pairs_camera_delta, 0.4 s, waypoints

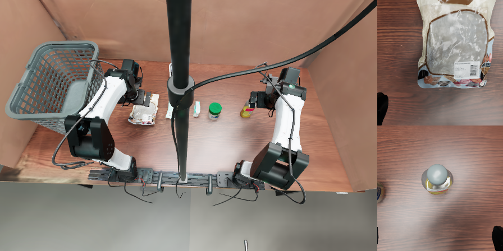R 325 -103 790, 2 -3 100, 100 8 -2, 98. L -250 -110 841, -12 20 97, 99 10 10, 99. Camera 880, 2 -45 -89

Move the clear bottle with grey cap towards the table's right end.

done
